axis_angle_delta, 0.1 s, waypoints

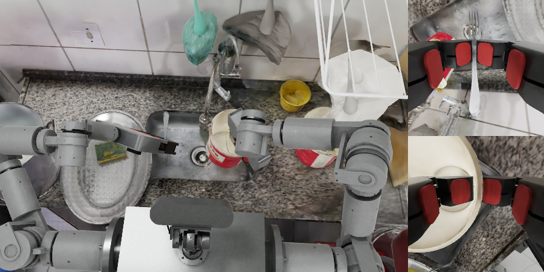R 405 -152 75, 18 -5 -98, -84 -53 -12, 1. L 410 135 133, 32 -37 -87, 42 88 -22, 2. Camera -129 -34 1334, 43 2 -90, 6 -100 0

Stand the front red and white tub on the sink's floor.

right position: -1.8 -0.2 -6.5; rotation: -0.52 -0.08 0.85 16.7; gripper: 0.0
left position: -0.2 -0.1 0.0; rotation: -0.68 0.73 -0.06 0.4; gripper: 0.0
